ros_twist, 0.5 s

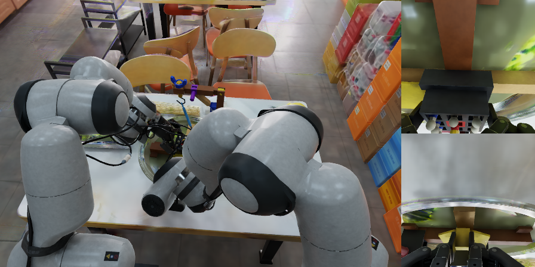R 421 131 27, 72 -6 -69, 7 100 -1, 21. L 556 132 32, -4 -62 -78, 100 -9 2, 85. Camera -120 -2 952, 63 5 -78, 8 -100 0

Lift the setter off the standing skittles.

right_twist: {linear: {x: -0.025, y: 0.002, z: 0.000}, angular: {x: 0.00, y: 0.01, z: -0.01}}
right_gripper: {position: 0.000}
left_twist: {linear: {x: 0.000, y: 0.000, z: 0.000}, angular: {x: 0.00, y: 0.00, z: 0.00}}
left_gripper: {position: 0.086}
